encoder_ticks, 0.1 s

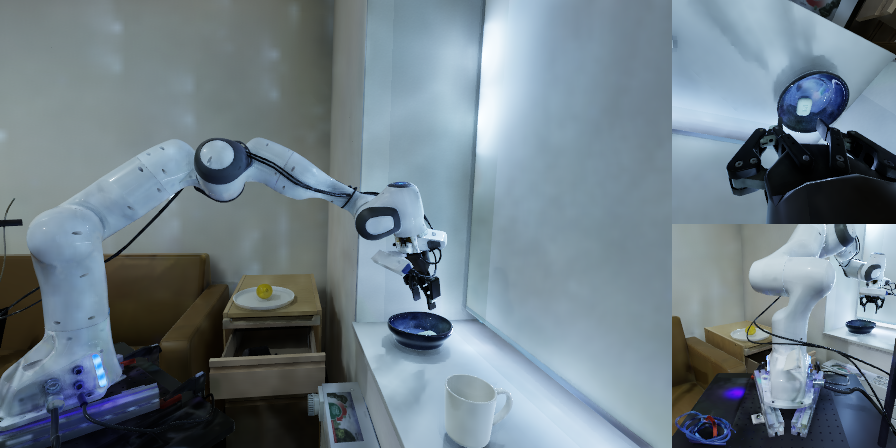R joints -22 53 -25 -70 34 134 -27, 655 -502 385, 27 -10 -96, 50 86 5, 60. Camera -207 -845 719, 79 60 -13, 61 -80 0
1802,2656,1760,1255,2435,3567,1746,60

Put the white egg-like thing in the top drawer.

1820,2708,1782,1312,2392,3585,1764,60
